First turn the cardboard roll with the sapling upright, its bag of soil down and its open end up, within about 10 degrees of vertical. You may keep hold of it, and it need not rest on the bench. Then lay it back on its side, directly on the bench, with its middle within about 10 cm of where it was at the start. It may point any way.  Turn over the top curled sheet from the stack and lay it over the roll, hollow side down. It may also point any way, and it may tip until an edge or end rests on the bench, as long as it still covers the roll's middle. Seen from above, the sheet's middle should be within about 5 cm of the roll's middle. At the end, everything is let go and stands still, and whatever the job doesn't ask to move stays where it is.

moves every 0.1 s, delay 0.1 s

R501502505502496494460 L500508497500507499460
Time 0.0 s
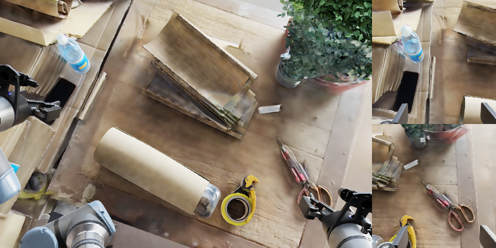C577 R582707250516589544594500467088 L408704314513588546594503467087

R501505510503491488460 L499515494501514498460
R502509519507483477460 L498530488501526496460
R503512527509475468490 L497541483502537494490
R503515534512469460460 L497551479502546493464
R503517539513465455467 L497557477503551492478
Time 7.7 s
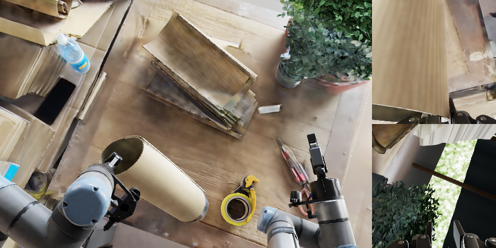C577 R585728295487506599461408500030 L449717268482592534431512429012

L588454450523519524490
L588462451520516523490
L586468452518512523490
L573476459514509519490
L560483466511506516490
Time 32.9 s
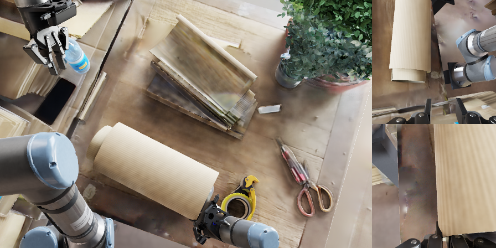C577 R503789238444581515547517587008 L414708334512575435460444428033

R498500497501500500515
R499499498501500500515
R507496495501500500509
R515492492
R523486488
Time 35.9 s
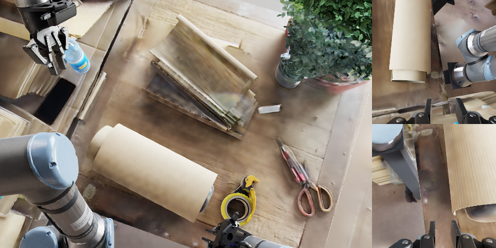C577 R513764227444581516547516587023 L414708334512575435460444428033

hold
hold
hold
hold
hold
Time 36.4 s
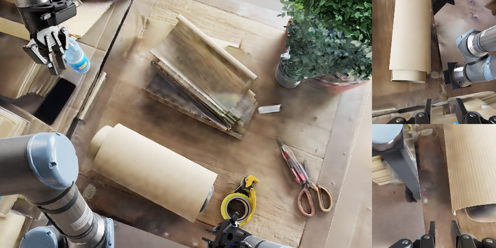C577 R513764227444581516547516587023 L414708334512575435460444428033

done
